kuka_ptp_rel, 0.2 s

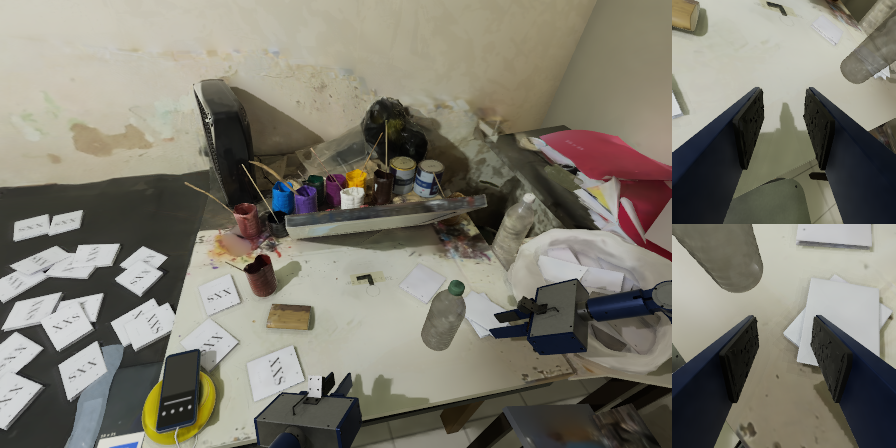R joints -89 54 106 -92 71 89 -64, 506 -384 74, 30 53 -79, 84 -54 -4, 40. L joints -48 -112 149 -106 62 42 -48, 380 -11 76, 71 -40 -58, -20 -90 38, 31. Torso joints 554. Base. Camera 115 -3 744, 74 0 -67, 0 -100 0

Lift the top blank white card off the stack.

R: PTP_REL {A1 7.95, A2 1.44, A3 -4.88, A4 7.75, A5 -4.28, A6 -1.63, A7 -2.49}
R: GRIP(40.3)
L: PTP_REL {A1 0.69, A2 -0.65, A3 -0.30, A4 -0.01, A5 0.00, A6 -0.61, A7 0.73}
L: GRIP(30.1)
